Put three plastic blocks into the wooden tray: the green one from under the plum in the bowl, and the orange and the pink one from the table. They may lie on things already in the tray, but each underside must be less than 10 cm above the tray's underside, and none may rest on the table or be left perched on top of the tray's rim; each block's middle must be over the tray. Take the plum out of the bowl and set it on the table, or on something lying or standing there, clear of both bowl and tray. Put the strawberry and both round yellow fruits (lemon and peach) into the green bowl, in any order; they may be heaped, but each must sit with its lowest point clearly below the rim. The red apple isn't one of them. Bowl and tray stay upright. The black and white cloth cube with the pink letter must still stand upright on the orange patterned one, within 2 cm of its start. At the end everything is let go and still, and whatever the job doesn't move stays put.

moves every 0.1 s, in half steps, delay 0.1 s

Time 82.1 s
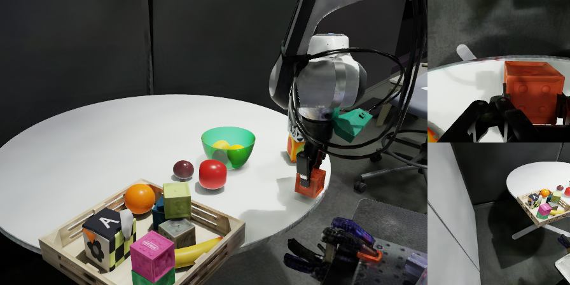C526 R557630464500600500442500419049e568472398

R379386430
R364402424501496498490
R363416421
R364432426501498496490
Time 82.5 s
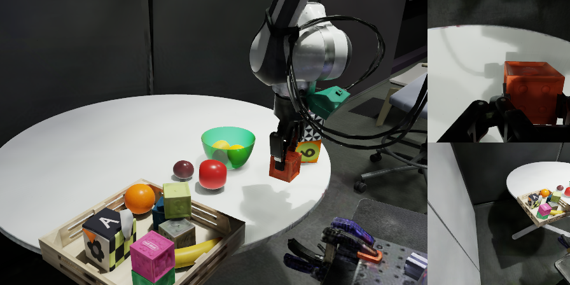C526 R532613452498600499445499417049e568463382

R364442430
R359450433501498496490
R354456437
R348462444502498494490
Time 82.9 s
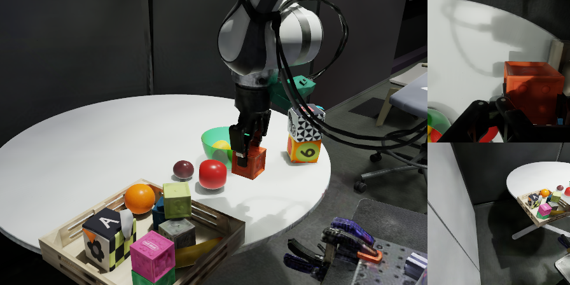C526 R510605439498600499447498415049e567461374

R342466449502498494490
R337474451504498495490
R332484454504498495490
R325500456504498493490
